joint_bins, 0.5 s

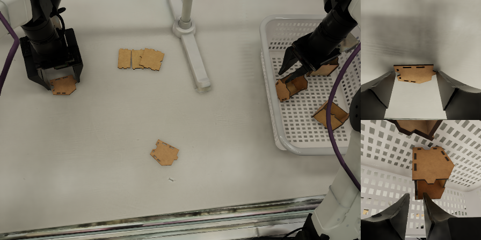R joints -8 129 110 -75 -5 52, 400 -320 66, -8 10 -99, -86 -50 2, 22. L joints -10 131 103 -61 0 -28, 402 220 13, 1 0 -100, 31 -95 0, 64. Camera 21 5 719, 37 -9 -93, -2 -100 9

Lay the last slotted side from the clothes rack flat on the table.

121 85 91 164 82 138 76 128 128 129 127 128 128 145
